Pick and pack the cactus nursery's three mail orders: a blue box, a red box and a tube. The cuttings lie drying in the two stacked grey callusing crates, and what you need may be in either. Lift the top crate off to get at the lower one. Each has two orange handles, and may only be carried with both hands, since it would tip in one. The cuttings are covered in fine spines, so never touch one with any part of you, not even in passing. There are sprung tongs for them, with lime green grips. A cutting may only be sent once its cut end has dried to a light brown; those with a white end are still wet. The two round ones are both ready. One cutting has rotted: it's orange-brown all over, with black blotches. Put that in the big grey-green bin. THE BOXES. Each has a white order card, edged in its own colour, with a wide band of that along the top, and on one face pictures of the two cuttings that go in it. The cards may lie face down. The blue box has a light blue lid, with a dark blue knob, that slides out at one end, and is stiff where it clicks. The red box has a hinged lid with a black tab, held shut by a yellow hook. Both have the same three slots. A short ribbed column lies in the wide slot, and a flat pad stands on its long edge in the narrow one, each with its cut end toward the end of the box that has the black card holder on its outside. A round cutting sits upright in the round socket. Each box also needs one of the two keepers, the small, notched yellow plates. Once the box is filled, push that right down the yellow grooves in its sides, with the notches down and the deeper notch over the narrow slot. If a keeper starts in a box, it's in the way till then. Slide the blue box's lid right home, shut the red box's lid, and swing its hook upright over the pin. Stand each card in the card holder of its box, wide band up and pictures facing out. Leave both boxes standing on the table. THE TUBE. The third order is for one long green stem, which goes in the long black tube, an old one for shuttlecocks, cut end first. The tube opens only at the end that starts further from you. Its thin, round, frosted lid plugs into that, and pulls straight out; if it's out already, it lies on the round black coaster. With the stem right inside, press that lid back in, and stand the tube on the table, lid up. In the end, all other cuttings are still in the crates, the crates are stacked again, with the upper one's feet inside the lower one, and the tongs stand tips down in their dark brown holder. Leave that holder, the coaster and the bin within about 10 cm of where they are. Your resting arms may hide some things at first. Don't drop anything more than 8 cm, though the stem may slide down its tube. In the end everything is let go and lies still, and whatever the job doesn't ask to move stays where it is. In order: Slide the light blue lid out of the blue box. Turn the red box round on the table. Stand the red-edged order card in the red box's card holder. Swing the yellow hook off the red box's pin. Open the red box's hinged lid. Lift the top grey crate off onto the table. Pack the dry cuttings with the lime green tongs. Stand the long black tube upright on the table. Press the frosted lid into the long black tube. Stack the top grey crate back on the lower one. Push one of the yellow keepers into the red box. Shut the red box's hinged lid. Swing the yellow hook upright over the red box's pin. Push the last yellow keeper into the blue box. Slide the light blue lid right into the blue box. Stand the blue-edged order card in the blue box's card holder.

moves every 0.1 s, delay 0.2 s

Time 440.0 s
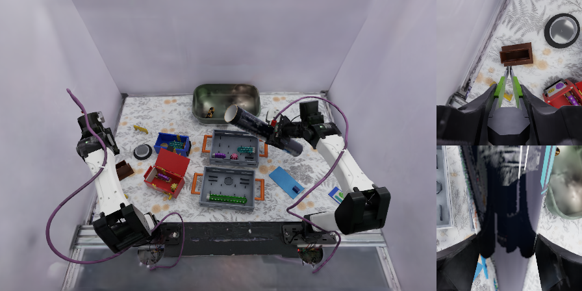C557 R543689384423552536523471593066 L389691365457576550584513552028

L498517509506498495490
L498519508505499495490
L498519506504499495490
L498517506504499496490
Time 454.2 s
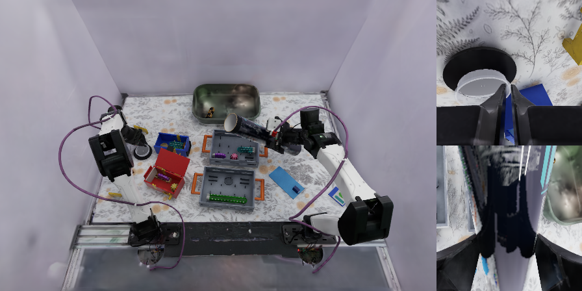C557 R542691380420546538517456588066 L405736404508598520533478592007

R495493500510495501490 L501440498508500503494
R496494501507497501490 L501434497511500504494
R497496500505498501490 L500426500515500506494
R497497499504498501490 L499422503518500507494
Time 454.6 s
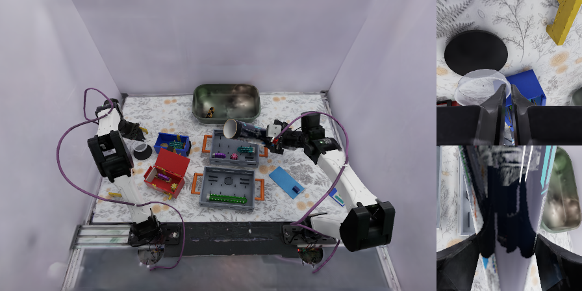C557 R542689380418542539514448585066 L405726404507597522533477592007

R498498498503498500490 L499424503519500507494
R498497498 L499441502515500506494
R499498499 L499442502514500506494
L500442503515500506494
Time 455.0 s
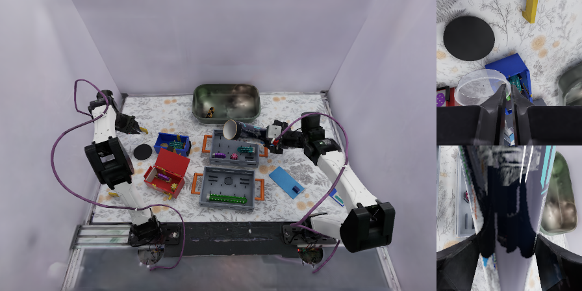C557 R541689380418541539513446583066 L405710404502594535534466588007

L499434503517500507494
L500441502515500506494
L500435502517500507494
L500435501517501507494
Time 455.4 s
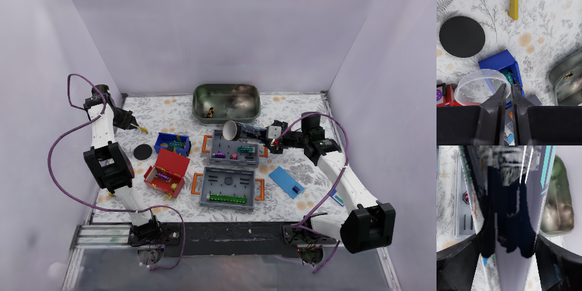C557 R541688380417541539512445583066 L405699405499590544536460584007

L501433500518501507494
L501441500515501506494
L501438499516501506494
L501436499517501507494
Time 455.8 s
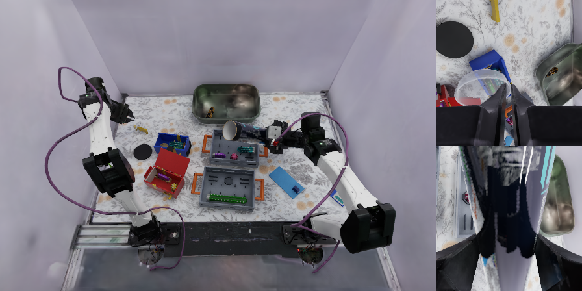C557 R541688380417541539512445583066 L404688406495585553538452579006

L502432498518501507494
L502440497516501506494
L504436496517501507494
L506436495518502507494
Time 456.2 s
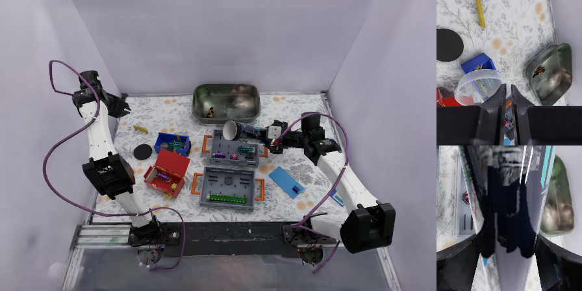C557 R541688380417541539512445583066 L404676407491578562540446574006

L507431494519502507494
L507440494517502506494
L516439490518506505494
L525442486517510504494
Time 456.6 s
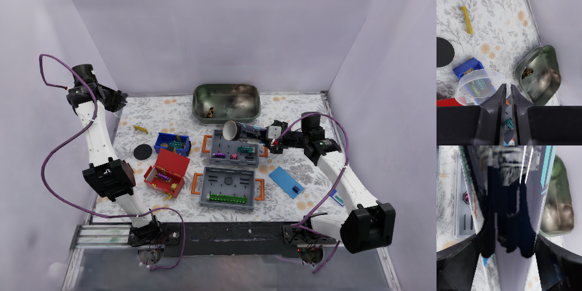C557 R541688380417541539512445583066 L404665407488571570542440568006

L532441485518513503494
L541445482518517502494
L547453478516520502494
L547462477514520501494
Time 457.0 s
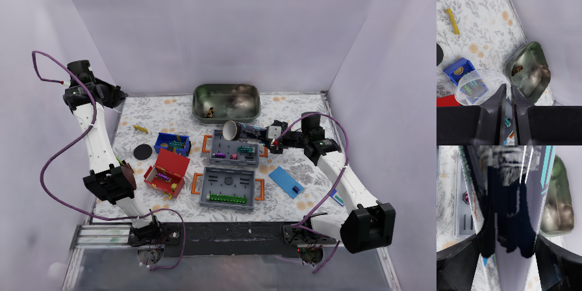C557 R541688380417541539512445583066 L409656405493564576546434560006

L549473477512522500494
L549481478510523500494
L546485481510522500494
L548483481510523500494
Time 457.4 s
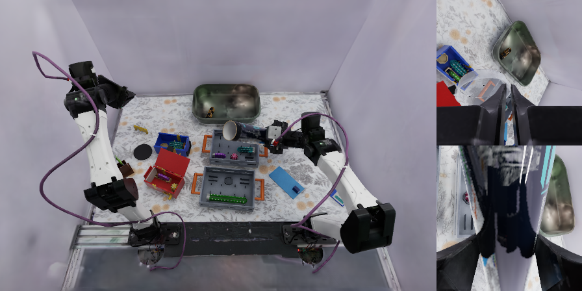C557 R541689380417541539512445583066 L422650398507559580552429547006

L549481479511523499494
L546479480512522499494
L547481478512522498494
L548481477512523498494
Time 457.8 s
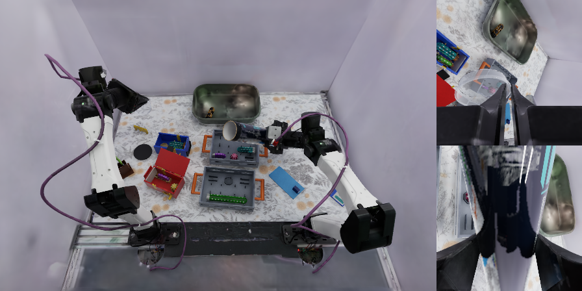C557 R541689380417541539512445583066 L435651394524557578557427536006

L546481478511522498494
L547481478511523498494
L547482477511523498494
L544484478511521498494
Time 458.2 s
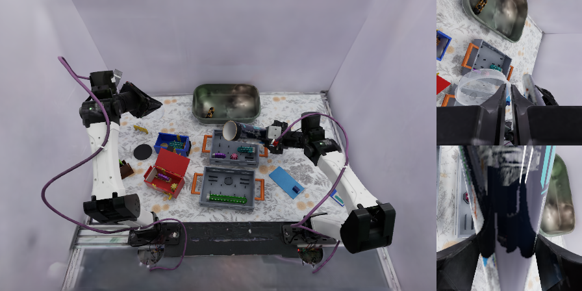C557 R541689380417541539512445583066 L448650388540554574560423524006

L545484476511522497494
L545483476511522496494
L543482477511521496494
L544483476511522496494
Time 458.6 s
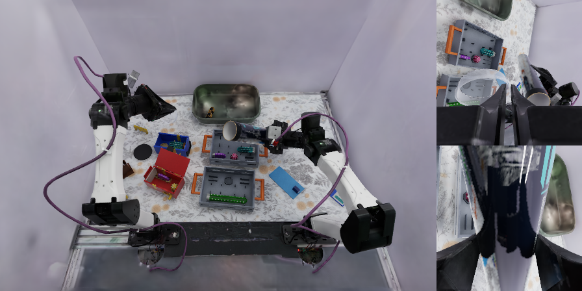C557 R541689380417541539512445583066 L461650383554552566560421512006

L545483475511522495494
L542484476511521495494
L543483475511521494494
L543482475511521494494
